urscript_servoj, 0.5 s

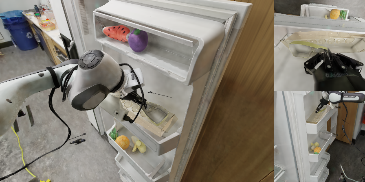R joints 6 11 -12 -88 11 130 -19, 750 -38 422, 51 6 -86, -15 99 -2, 10. Camera 438 -421 915, 47 60 -65, 77 -64 -3
servoj([0.1034, 0.1996, -0.2045, -1.5272, 0.2002, 2.2703, -0.3272])
rq_move(226)

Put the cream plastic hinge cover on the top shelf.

servoj([0.1104, -0.0080, -0.1979, -1.7022, 0.1862, 2.3973, -0.3772])
rq_move(255)
